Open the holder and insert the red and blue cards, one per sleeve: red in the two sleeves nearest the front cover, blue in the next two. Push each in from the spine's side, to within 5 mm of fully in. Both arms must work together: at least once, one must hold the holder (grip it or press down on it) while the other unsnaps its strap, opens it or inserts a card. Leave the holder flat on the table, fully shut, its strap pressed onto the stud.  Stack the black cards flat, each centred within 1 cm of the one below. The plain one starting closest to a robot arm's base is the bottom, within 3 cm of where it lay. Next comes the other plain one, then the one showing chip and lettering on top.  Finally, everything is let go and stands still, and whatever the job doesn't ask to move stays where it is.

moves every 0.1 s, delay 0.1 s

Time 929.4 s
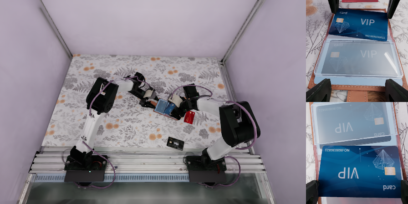C561 R538706352455586525549501587084 L512711358581548467463499407058

R496501497496501492500 L499503499
R497505495497500495500 L499503499
R499508494498500498500 L499503499
R500509496498499501500 L499503499
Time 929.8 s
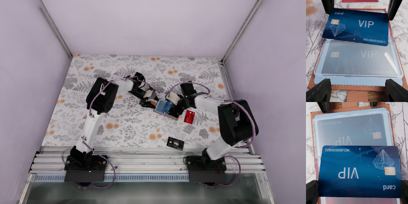C561 R535704353455586524548500588084 L512711358581548467463499407058

R498508497499498502500 L499503499
R497507498499496504500 L499503499
R495506498500495504500 L499503499
R497505497500495503500 L499503499
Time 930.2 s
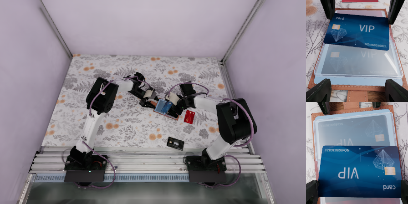C561 R534706354453585523547502588084 L512711358581548467463499407058

R499503498500497502500 L499503499
R501502498 L499503499
R502502498 L499503499
R502503498 L499503499
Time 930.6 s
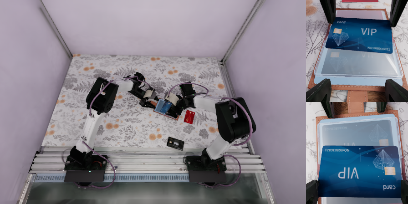C561 R532706353450584522545503589084 L512711358581548467463499407058

R503503498 L499503499
R502503498 L499503499
R502503497 L499503499
R501503497 L499503499
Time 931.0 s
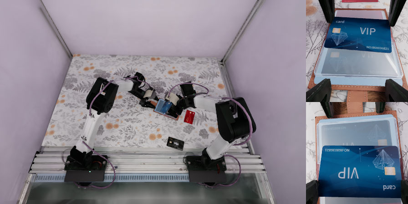C561 R533706354450584522544503590084 L512711358581548467463499407058

R501503496 L499503499
R501503496 L499503499
R501503497 L499503499
R501502497 L499503499
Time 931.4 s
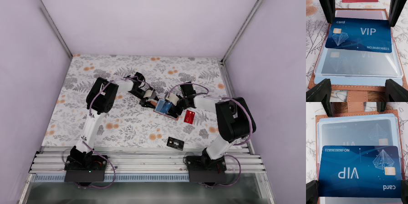C561 R533706353450584522544503590084 L512711358581548467463499407058

R501501498 L499503499
R501501498 L499503499
R501501498 L499503499
R501501498 L499503499
L499503499
L499503499
L499503499
L499503499
L499503499
L499503499
R502500498499501498500 L499503499
R502499497499502496500 L499503499
R504498497498503494500 L499503499
R505496496498503493500 L499503499
R508496497498505492500 L499503499
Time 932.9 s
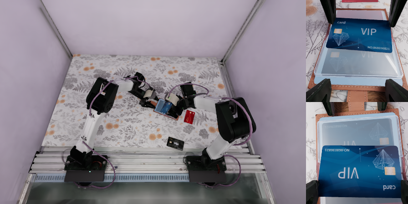C561 R533706353450584522544503590084 L512711358581548467463499407058

R508495497498505491500 L499503499
R508495497498506491500 L499503499
R509495498498506491500 L499503499
R507495500499505493500 L499503499
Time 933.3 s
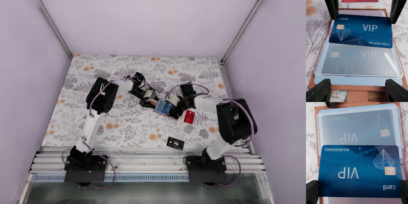C561 R535706352455586521546502589084 L512711358581548467463499407058

R505495501499504494500 L499503499
R503495502500503495500 L499503499
R502494503501503496500 L499503499
R502494504501502496500 L499503499
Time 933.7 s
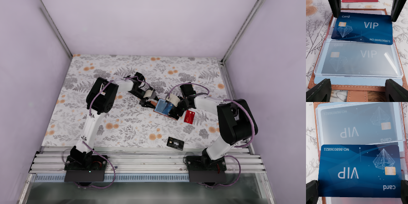C561 R536706351457588521548503588084 L512711358581548467463499407058

R502494504501502496500 L499503499
R501495504501502497500 L499503499
R499495505 L499503499
R499495505 L499503499
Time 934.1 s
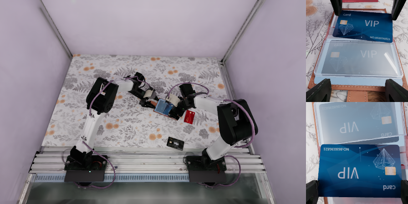C561 R536706350461590519549503587084 L512711358581548467463499407058

R499495505 L499503499
R498496505 L499503499
R497496505 L499503499
R497497504 L499503499
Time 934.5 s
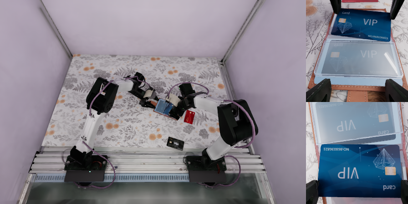C561 R537706351463591520550501586084 L512711358581548467463499407058

R497497504 L499503499
R497497503 L499503499
R497497503 L499503499
R498497502501499500500 L499503499
R499497502500499498500 L499503499
R499498500499499497500 L499503499
R501500497497499495500 L499503499
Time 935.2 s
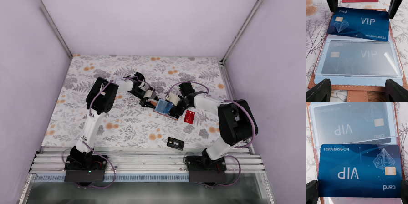C561 R537705352462590522550500586084 L512711358581548467463499407058

R504504493495500493500 L499503499
R506506490494500491500 L499503499
R507508490494500492500 L499503499
R507509490494501493500 L499503499
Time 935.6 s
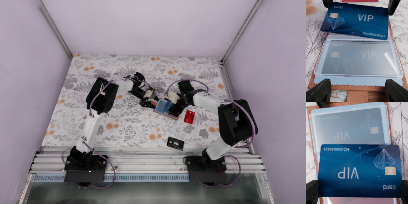C561 R536703353464591522550498587084 L512711358581548467463499407058

R507510491495501495500 L499503499
R506510491495501495500 L499503499
R505510492495500496500 L499503499
R505509492496500497500 L499503499
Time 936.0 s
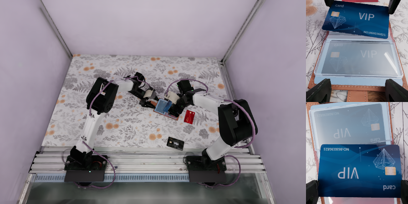C561 R536703352467592521550498587084 L512711358581548467463499407058

R503508495497500498500 L499503499
R502505497 L499503499
R501504498 L499503499
R501503498 L499503499
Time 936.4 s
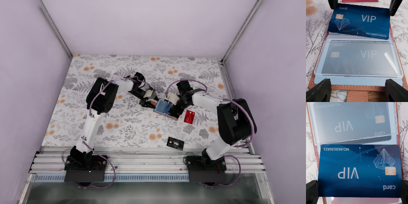C561 R537704351469593519550499587084 L512711358581548467463499407058

R500502499 L499503499
R500501499 L499503499
L499503499
L499503499
L499503499
L499503499
L499503499
L499503499
R500502499 L499503499
R500502499 L499503499
R500503499 L499503499
R500503500 L499503499
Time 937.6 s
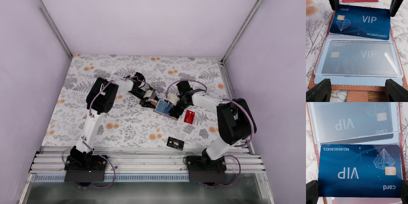C561 R537705351469593518550500587084 L512711358581548467463499407058

R499502501 L499503499
R499502502 L499503499
R499501502 L499503499
R499501502 L499503499
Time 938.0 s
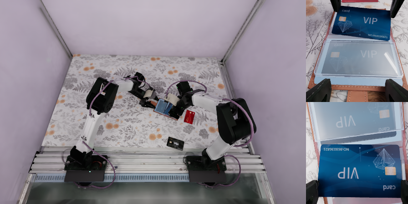C561 R537706350470594518550500587084 L512711358581548467463499407058

R499501502 L499503499
R499501502 L499503499
L499503499
L499503499
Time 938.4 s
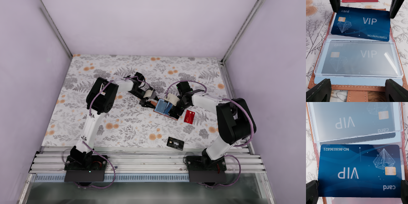C561 R537706351469593518550500587084 L512711358581548467463499407058

L499503499
L499503499
L499503499
L499503499
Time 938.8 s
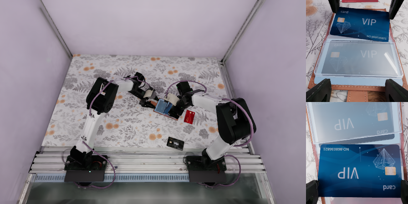C561 R537706351469593519550499587084 L512711358581548467463499407058

L499503499
L499503499
L499503499
R498501500499500499500 L499503499
R496502501499501498500 L499503499
R493502503500500501500 L499503499
R491502504501499504500 L499503499
R492499506502498505500 L499503499
R491498507502496507500 L499503499
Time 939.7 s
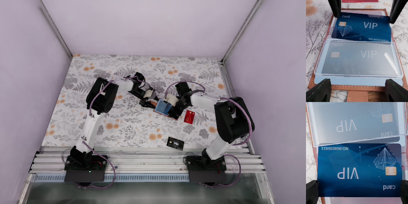C561 R536707351468593518549500587084 L512711358581548467463499407058

R491498506502495507500 L499503499
R491498506502495508500 L499503499
R492497504501496507500 L499503499
R494497503501497505500 L499503499
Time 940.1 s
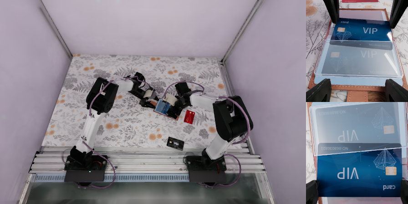C561 R534708352464592518546501589084 L512711358581548467463499407058

R497496502500498504500 L499503499
R498496501500498504500 L499503499
R498496501500499504500 L499503499
R498496501500499504500 L499503499
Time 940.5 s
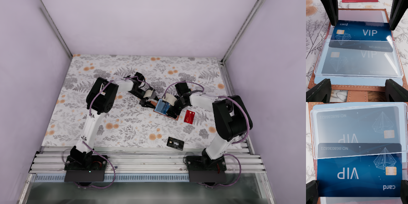C561 R533708353463591518545501589084 L512711358581548467463499407058

R498496501 L499503499
R499497501 L499503499
R499497501 L499503499
R500498501 L499503499
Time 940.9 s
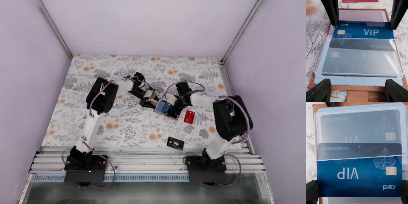C561 R533708352460590517544503590084 L512711358581548467463499407058

R500498501 L499503499
R500498502 L499503499
R500498501 L499503499
R500498501 L499503499
R500498501 L499503499
R500498501 L499503499
R501498501 L499503499
R500498501 L499503499
R500499504501497499500 L499503499
R499499507501495498500 L499503499
R499499507501495498500 L499503499
R499499507501496499500 L499503499
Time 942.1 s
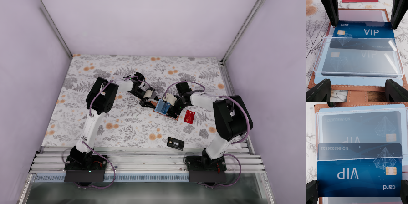C561 R532707353459590517542502591084 L512711358581548467463499407058

R500501504 L499503499
R501503502 L499503499
R500503502 L499503499
R500503502 L499503499
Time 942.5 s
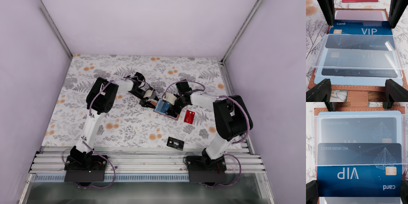C561 R532707354459589518540500592084 L512711358581548467463499407058

R500502502 L499503499
L499503499
L499503499
L499503499
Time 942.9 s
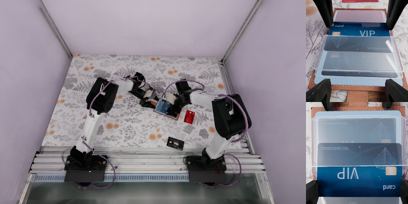C561 R532707354460590517539501592084 L512711358581548467463499407058

L499503499
L499503499
L499503499
R497501500498500497500 L499503499
R494502502497499495500 L499503499
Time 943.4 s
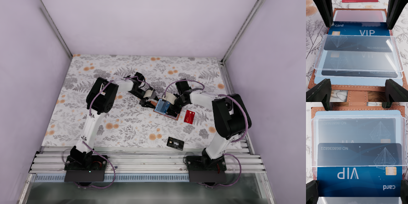C561 R532707354460590516539501592084 L512711358581548467463499407058

R493502502497499494500 L499503499
R493503503500499497500 L499503499
R493503503502500499500 L499503499
R492505503503500502500 L499503499
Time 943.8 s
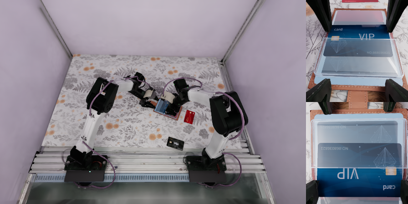C561 R531708355461591512538504592084 L512711358581548467463499407058

R492505504504500502500 L499503499
R492504503503500502500 L499503499
R493504503503500501500 L499503499
R494504503503501501500 L499503499
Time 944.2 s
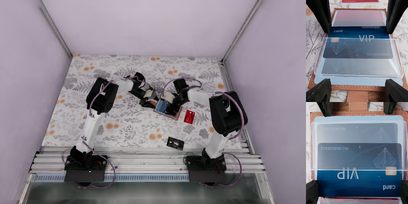C561 R530708355461591513538504592084 L512711358581548467463499407058

R494504502503501501500 L499503499
R494504502503501501500 L499503499
R495504502503501501500 L499503499
R498503501 L499503499
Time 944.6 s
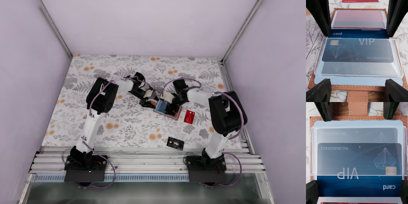C561 R529708356459590514538502592084 L512711358581548467463499407058

R501502500 L499503499
R502502499 L499503498
R502501499 L499503499
R502501499 L499503499
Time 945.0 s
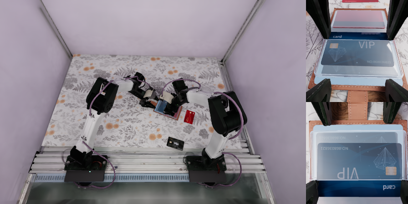C561 R528709356459590516538502592084 L512711358581548467463499407058

R502501499 L499503499
R502501499 L499503499
R502501499 L499503499
R502501499 L499503499
R502501499 L499503499
R502500499 L499503499
R501500499499500499514 L499503499
R501500499499500499509 L499503499
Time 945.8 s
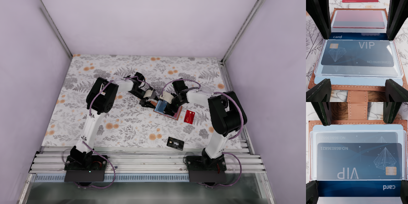C561 R528709356459590516538501592085 L512711358581548467463499407058

R501500499499500499507 L499503499
L499503499
R499499498 L499503499
R499499498 L499503499
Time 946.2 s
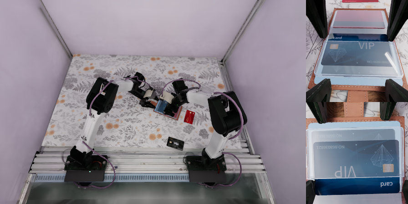C561 R529709357460590517540501592092 L512711358581548467463499407058

R499499498 L499503499
L499503499
R500497498501498506500 L499503499
R501494498503498511500 L499503499
R502492497505498516500 L499503499
R501488496506498520500 L499503499
R499486496508498521495 L499503499
R497488497508497521495 L498503499
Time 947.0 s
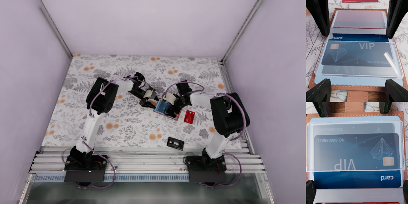C561 R531709356452586519540503591092 L512711358581548467463499407058

R496489498509497521492 L498503499
R496490498509497521492 L498503499
R497490497509497521492 L498503499
R498491496509497520492 L498503499
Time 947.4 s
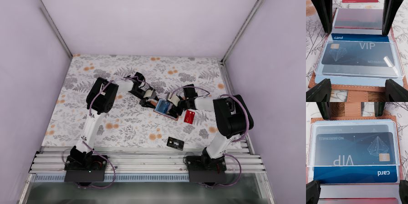C561 R533709356439575525541502591082 L512711358582548467463499407058

R497492495506496516492 L498503499
R496492494504496511492 L498503499
R495495494502496507492 L498503499
R495498495502497506492 L498503499
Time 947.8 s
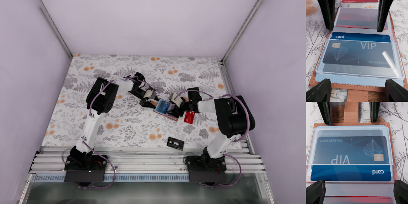C561 R534708356432567529541502591072 L512711358582548467463499407058

R496501494501497506492 L498503499
R495503493501497506492 L498503499
R495503493500497505493 L498503499
R497502495500498504500 L498503499
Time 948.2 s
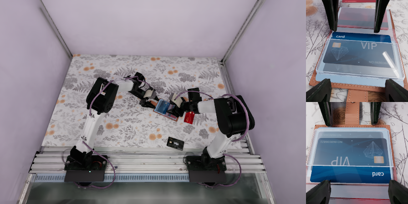C561 R533708356430565529540502592061 L512711358582548467463499407058

R499501496500498503500 L498503499
R499501495 L498503499
R499501495 L498503499
R499501496 L498503499
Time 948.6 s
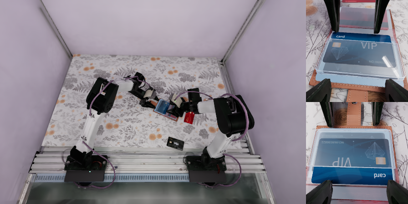C561 R533708355429565529539502592058 L512711358581548467463499407058

R500501496 L498503499
R500501497 L498503499
R500501498 L498503499
L498503499
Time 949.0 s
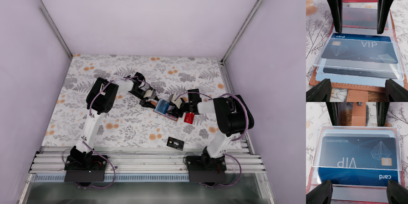C561 R532709354427563528538503593058 L512711358581548467463499407058

L498503499
L498503499
L498503499
R501501500500501501500 L498503499
R502502499501502502500 L499503499
R502503498502503503500 L498503499
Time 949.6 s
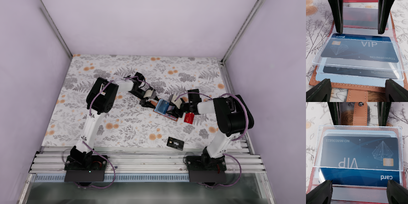C561 R532709354427562528537503593058 L512711358581548467463499407058

R502503498501504504500 L498503499
R500504500500503502500 L498503499
R497504501 L498503499
R495504503 L498503499
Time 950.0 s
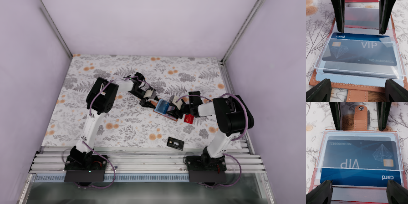C561 R532708354424558530538502592058 L512711358581548467463499407058

R494504504 L498503499
R494503505 L498503499
R492503506499501498500 L498503499
R492503506 L498503498
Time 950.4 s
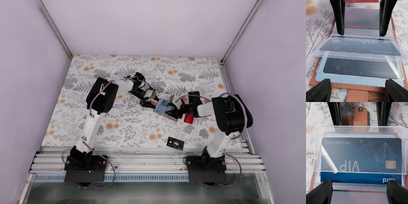C561 R531709354424557530539503592058 L512711358582548467463498407058

R491502507 L498503499
R491502507 L498503499
R492502506 L498503499
R492502506 L498503499
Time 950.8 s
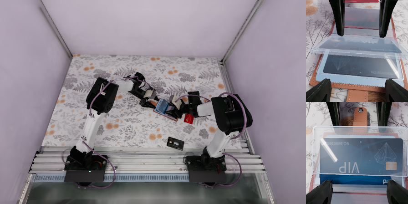C561 R531709354424557530539503592058 L512711358582548467463498407058

R492502506 L498503499
R492502506 L499503499
R492502506 L498503499
R492502506 L498503499
R492502506 L498503498
R492502506 L498503499
R492502506 L498503499
R492502506 L498503499
R492502506 L498503499
R492502506 L498503499
R495502505 L498503499
R498501503 L498503499
R501501501 L498503499
R503501499 L498503499
R505494499500500497500 L498492499
R506488498500499497500 L497481499
R507479497498499495500 L497471499
R507471499497500493500 L497461500
